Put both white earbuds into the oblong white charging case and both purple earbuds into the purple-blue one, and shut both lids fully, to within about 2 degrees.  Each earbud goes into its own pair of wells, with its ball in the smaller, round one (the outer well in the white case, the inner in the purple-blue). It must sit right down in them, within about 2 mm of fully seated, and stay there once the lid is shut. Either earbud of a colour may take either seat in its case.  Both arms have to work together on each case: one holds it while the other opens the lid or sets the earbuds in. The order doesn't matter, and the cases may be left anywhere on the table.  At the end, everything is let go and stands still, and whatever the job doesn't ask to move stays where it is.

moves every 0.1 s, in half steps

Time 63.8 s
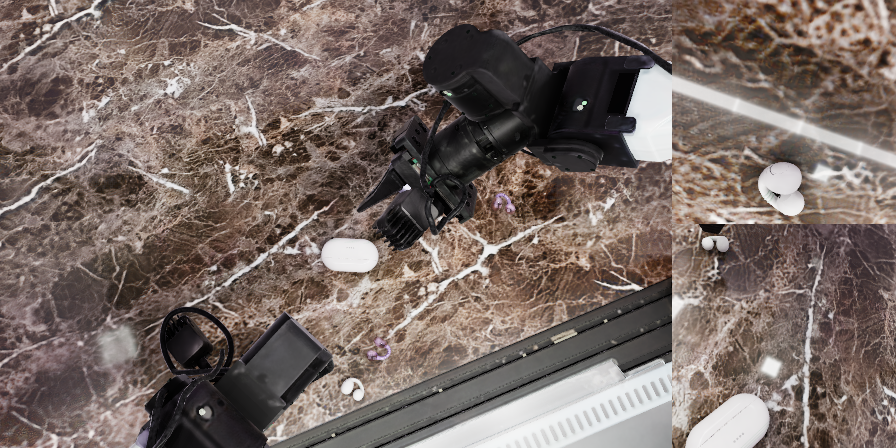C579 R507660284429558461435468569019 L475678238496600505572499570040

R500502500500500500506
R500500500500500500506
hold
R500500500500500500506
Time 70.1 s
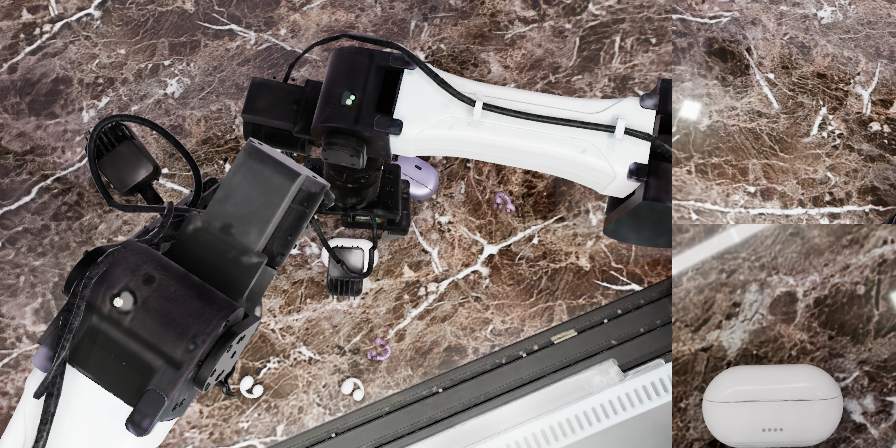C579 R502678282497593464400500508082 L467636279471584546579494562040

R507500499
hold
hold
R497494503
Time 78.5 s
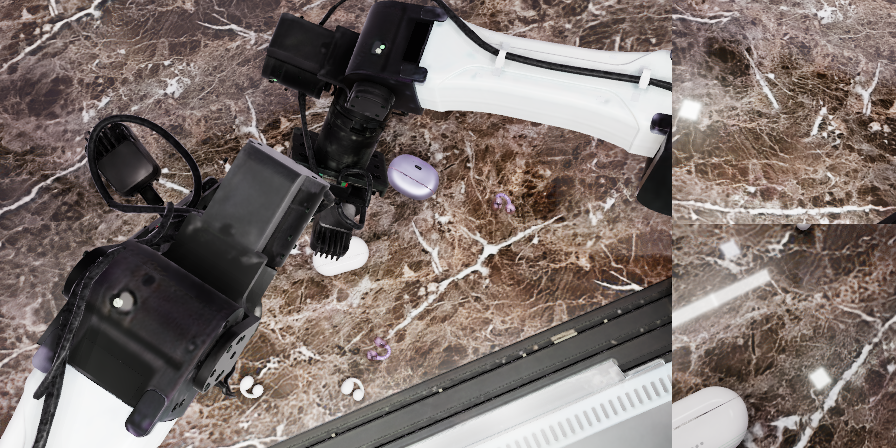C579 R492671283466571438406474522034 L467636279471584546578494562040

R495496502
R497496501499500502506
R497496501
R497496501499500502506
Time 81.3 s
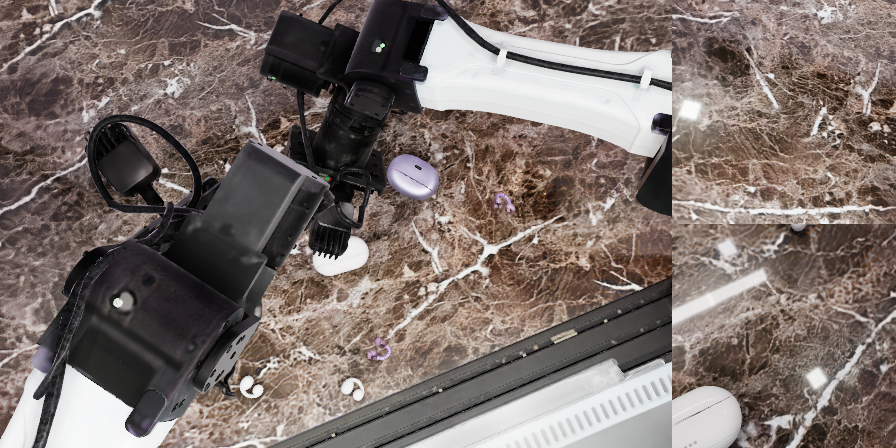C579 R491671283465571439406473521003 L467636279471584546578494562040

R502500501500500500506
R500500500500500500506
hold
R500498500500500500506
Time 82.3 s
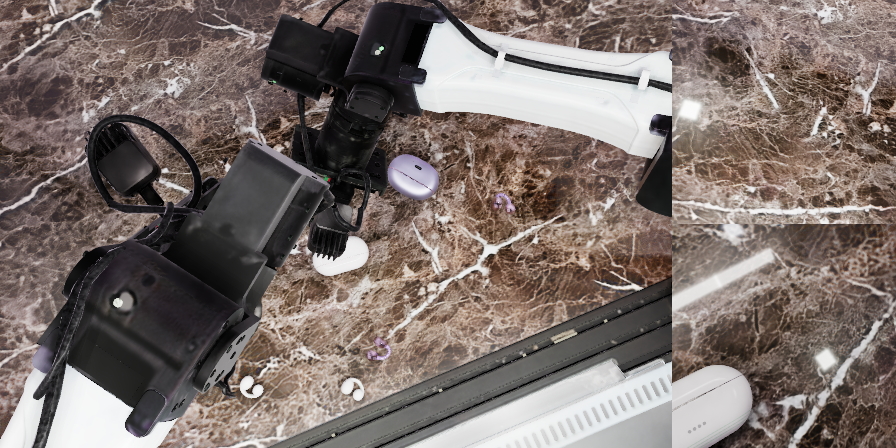C579 R493674285469578445405478523000 L467636279471584546578494562040

R545540527546520456500
R550536526546522454500
R553530530546522454500
R549528533545522458500
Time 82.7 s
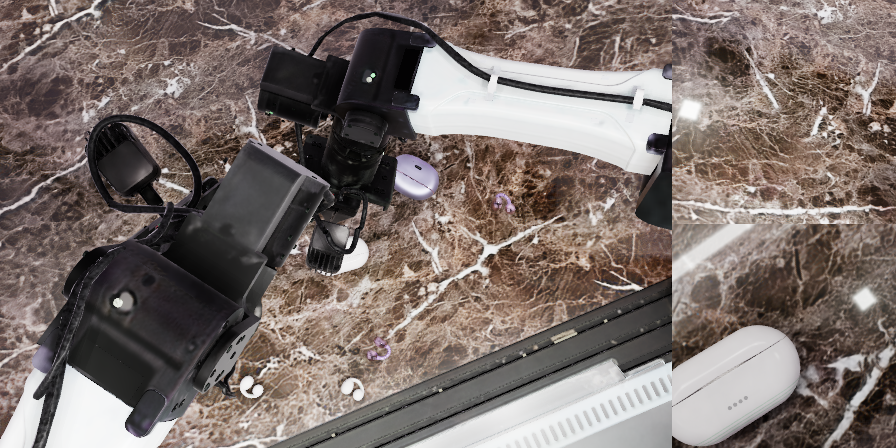C579 R498680287482591462404492527000 L467636279471584546578494562040

R546526536543520461500
R522528526533516477500
R500532515522512489500
R493534506512506498500
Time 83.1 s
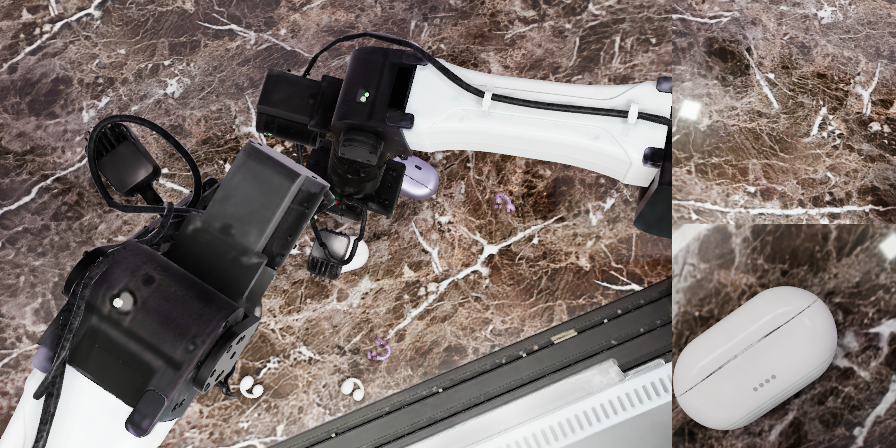C579 R501684288489596473405498532000 L467636279471584546578494562040

R494536500506504500500
R504530500506502496500
R506518500506502496500
R503508497505502498500
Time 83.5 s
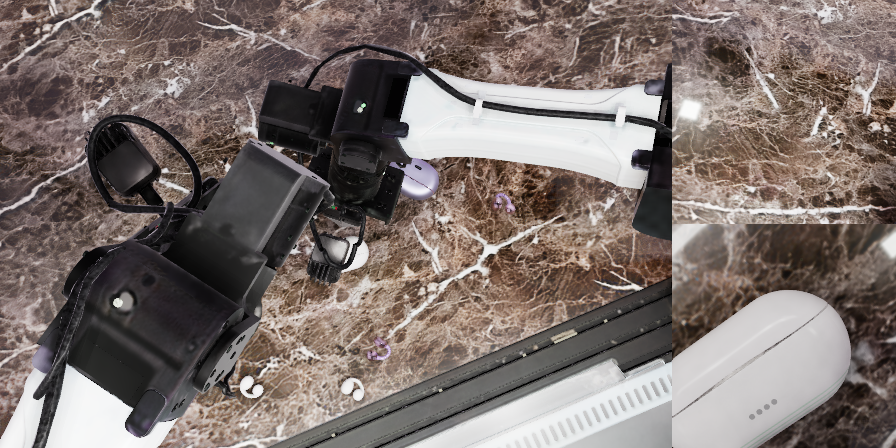C579 R501688288490596473405499532000 L467636279471584546578494562040

R506506491507502499500
R504502484506504500500
R502494479507504503500
R506494468507502503500
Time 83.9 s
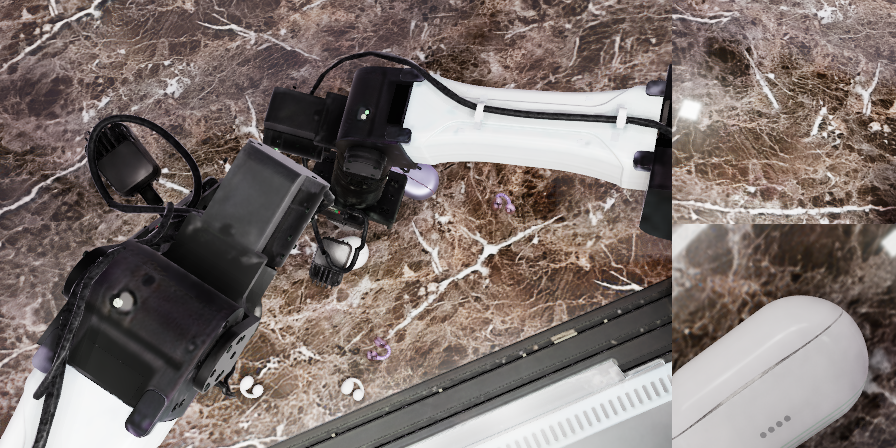C579 R502689286489596473406499534000 L467636279471584546578494562040

R512494460506500500500
R515494457
R518494460
R500500500500500500500
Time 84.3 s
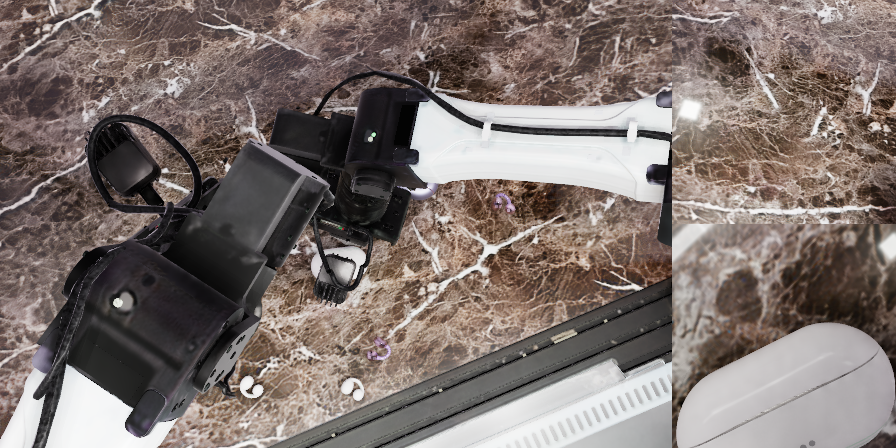C579 R503689282488596474406497533000 L467636279471584546578494562040

R500500500
hold
hold
R497498503
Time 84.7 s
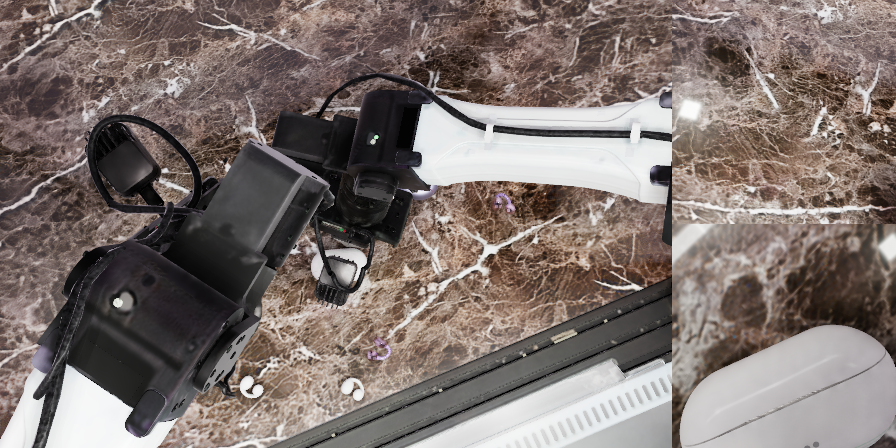C579 R503689282488596474406497533000 L467636279471584546578494562040

R499498502
R500496500
R504492501
R507490503
R508490501
R509490499501500503500
R509490493
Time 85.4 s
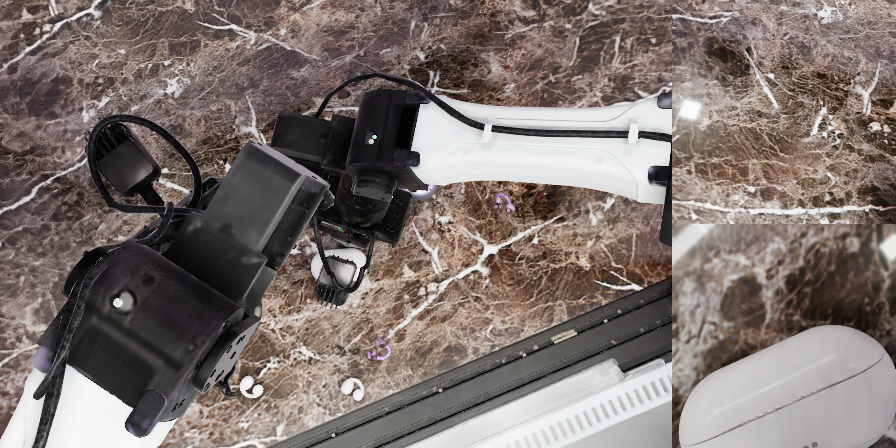C579 R503689282488596473406498533000 L467636279471584546578494562040

R510490485
R512490475
R513490467
R518490460
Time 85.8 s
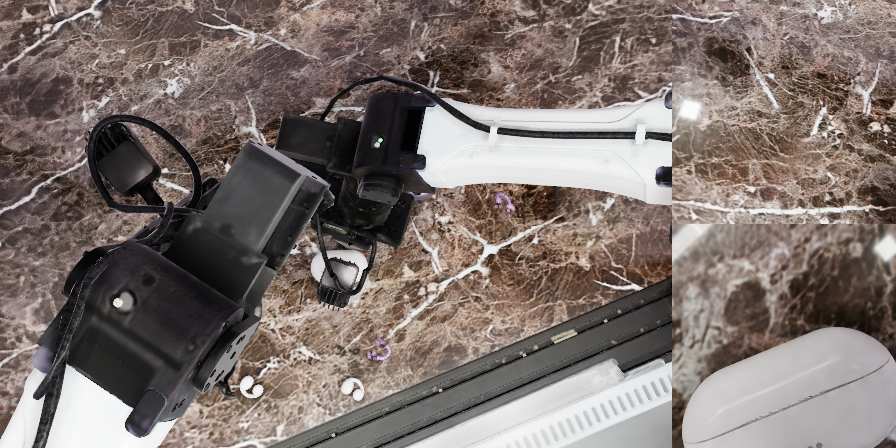C579 R503689281487596474406496534000 L467636279471584546578494562040

R519490458
R520488465
R519486473500500496500
R524472484499500493500
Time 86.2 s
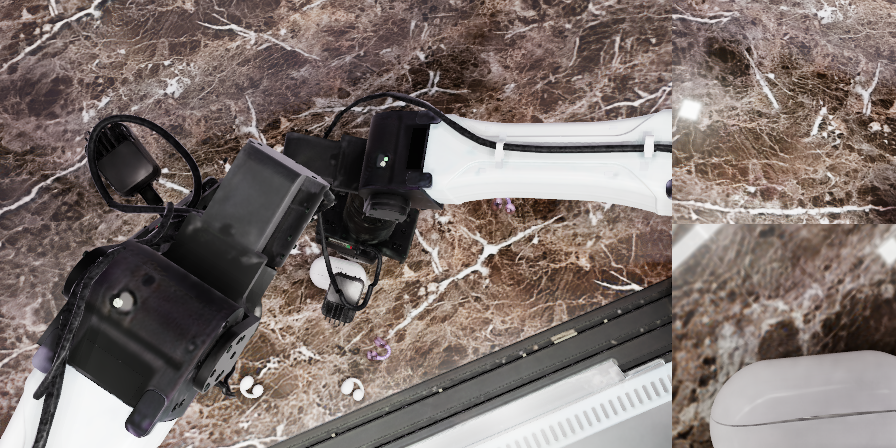C579 R505689277488596473406497533000 L467636279471584546578494562040

R529458488498500488500
R522436489488504493500
R506412490479508498500
R485406494470514510540
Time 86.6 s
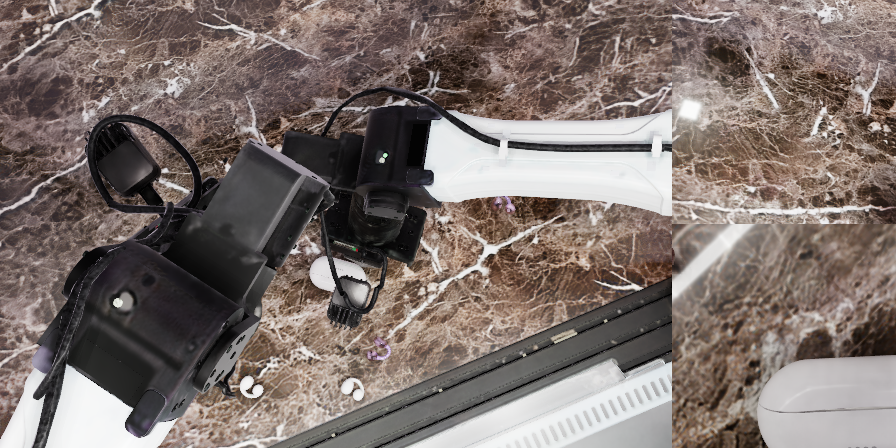C579 R507684275492594468406503533006 L467636279471584546578494562040

R475408499464518514540
R482434512476516512540
R487450516488512508540
R490466515499508508540
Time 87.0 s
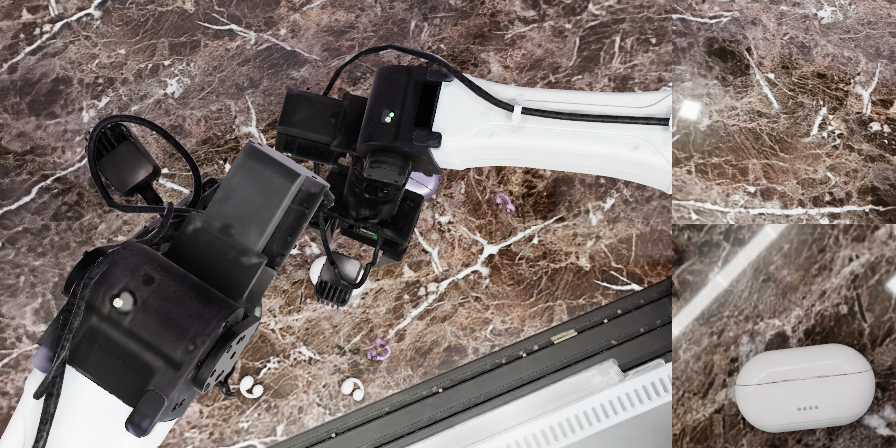C579 R504678277486590459408503539070 L467636279471584546578494562040

R492472510502506505522
R493476508502504505500
R494476510504504506500
R494476509504504506500
R494478509504504506500
R494478509504504506500
R494478509504504506500
R494478509504504506500
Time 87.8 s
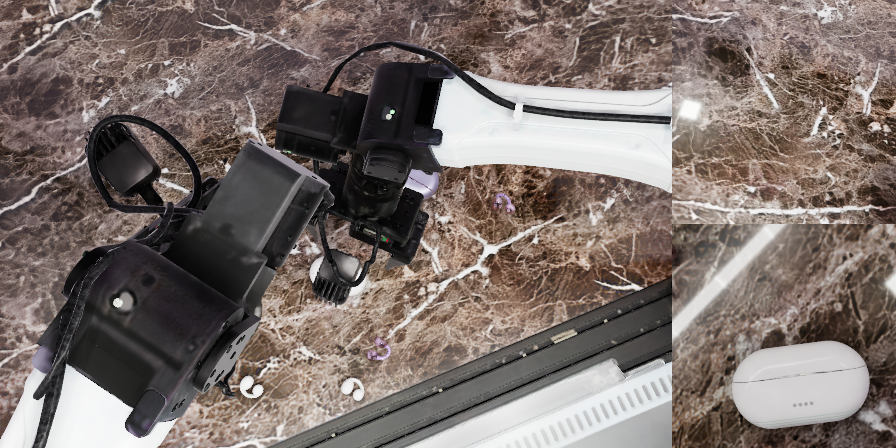C579 R504678277485590459408503540082 L467636279471584546578494562040

R494478509504502506500
R495478507504502506500
R497478507504500506500
R498480506
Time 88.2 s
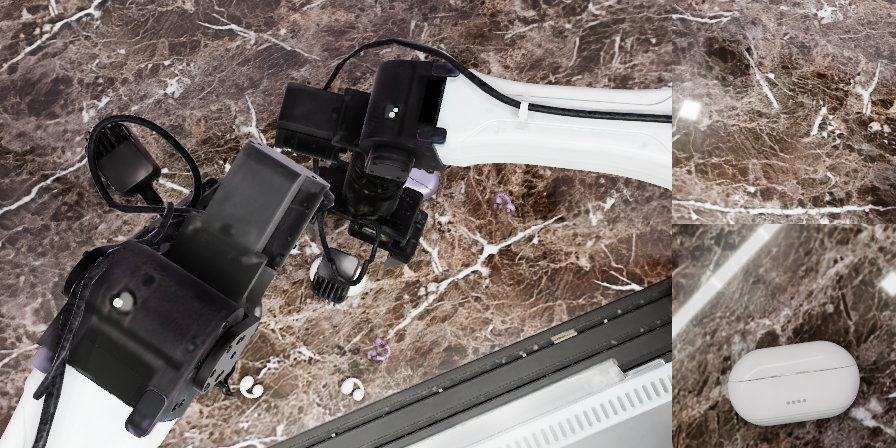C579 R503676278483590460409501540082 L467636279471584546578494562040

R499488504
hold
R502510501
R502510501
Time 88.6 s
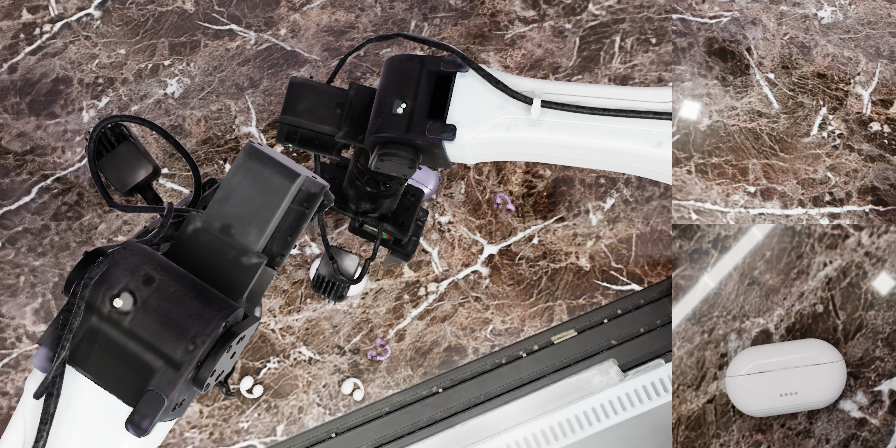C579 R503674278482590461409499541082 L467636279471584546578494562040

R502510501
R503510499
R503510499
R503508499
R503508499
R503508499
R503508499
R502516494500494496500
R502524490500488494500
R495540481500482494500
R488552476502478494500
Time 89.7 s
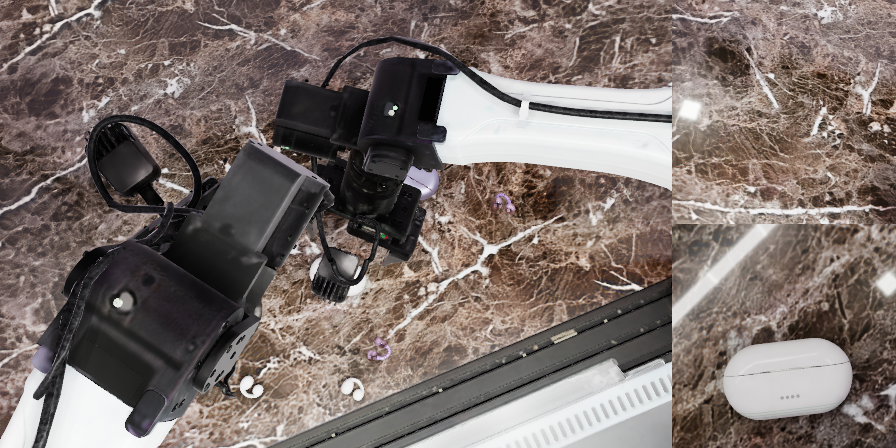C579 R503677278484590460407500537082 L467636279471584546578494562040

R491542475501480496500
R490538472501484498500
R487528473502488501500
R483526478501492503500
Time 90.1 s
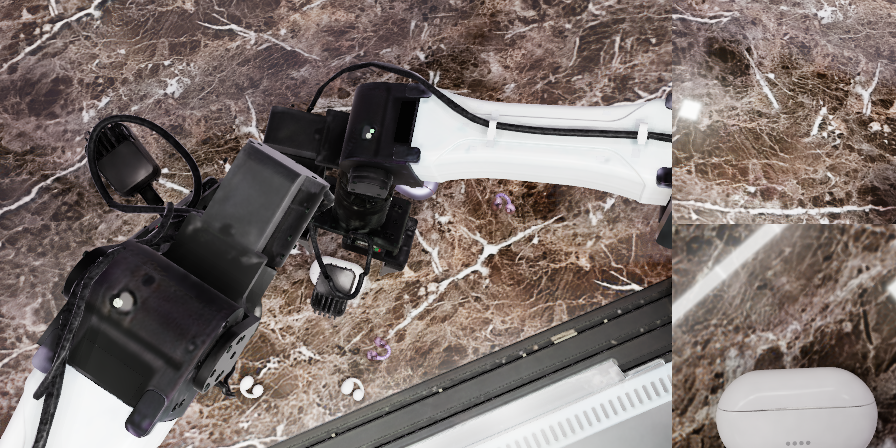C579 R502683275489591460405502532082 L467636279471584546578494562040

R480524481501494503500
R481524484500494504500
R483522484
R484520485
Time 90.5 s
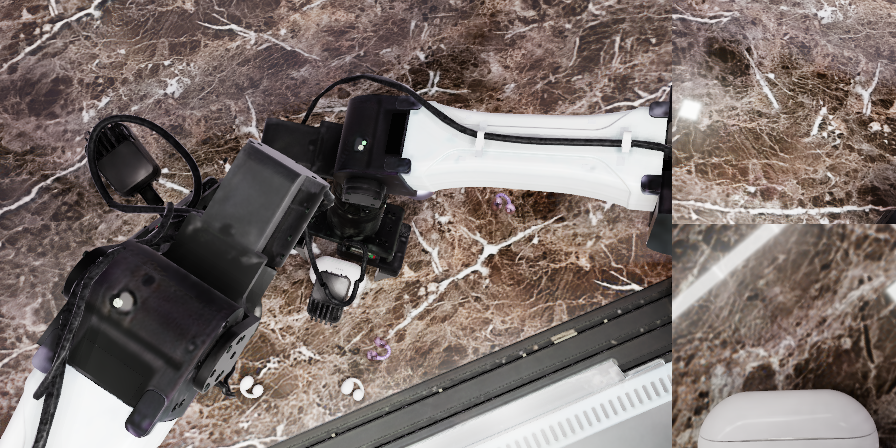C579 R500685274488591460405501530082 L467636279471584546578494562040

R488520482
R495524481
R499526480
R505526483500498496500
